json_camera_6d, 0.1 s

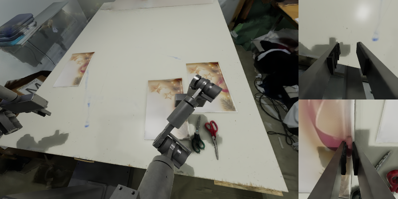R 246 71 791, 11 52 84, 99 -2 -12, 8. L -621 87 713, 12 52 84, 98 -18 -3, 27. Camera 776, -12 -52 -84
{"right": {"position": [0.246, 0.071, 0.791], "rotation": [0.046, -0.851, 0.522, 0.992, -0.021, -0.121], "gripper": 0.008}, "left": {"position": [-0.621, 0.087, 0.713], "rotation": [-0.134, -0.834, 0.536, 0.984, -0.175, -0.026], "gripper": 0.027}}

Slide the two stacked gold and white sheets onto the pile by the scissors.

{"right": {"position": [0.246, 0.071, 0.791], "rotation": [0.044, -0.851, 0.523, 0.993, -0.022, -0.120], "gripper": 0.000}, "left": {"position": [-0.621, 0.087, 0.713], "rotation": [-0.135, -0.834, 0.536, 0.984, -0.175, -0.025], "gripper": 0.026}}
